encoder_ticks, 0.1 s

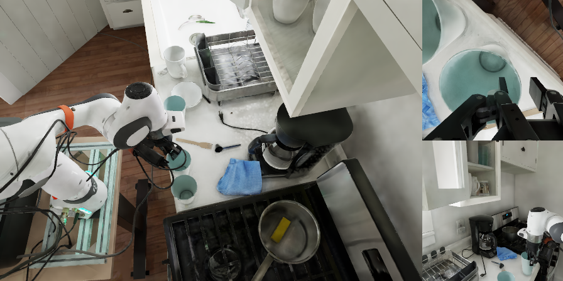R joints 51 -40 -36 -160 -37 125 -6, 348 76 118, 11 -9 -99, -76 63 -14, 33. Camera 457 -324 1017, 4 45 -89, 100 -7 1
2626,1596,1640,223,1624,3472,1975,33

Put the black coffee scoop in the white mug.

2639,1588,1667,275,1668,3414,1983,47
